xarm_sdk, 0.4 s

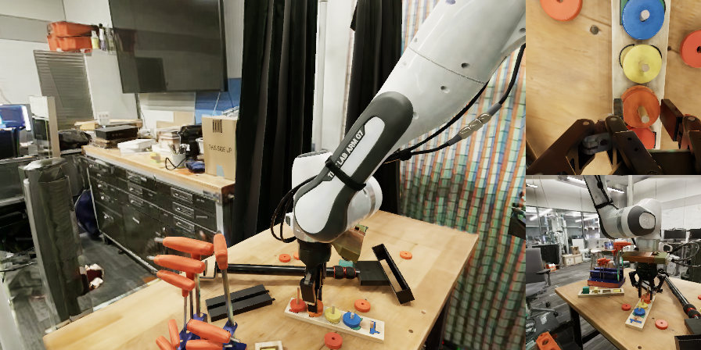R 456 -39 40, -7 -2 -100, -36 93 0, 36. Camera 132 450 497, 68 -68 -26, -71 -71 -1
arm.set_servo_cartesian([455.9, -38.6, 39.7, 179.8, -4.3, -158.8])
arm.set_gripper_position(374)

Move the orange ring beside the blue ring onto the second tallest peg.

arm.set_servo_cartesian([455.2, -36.5, 40.6, 179.7, -4.9, -158.8])
arm.set_gripper_position(592)
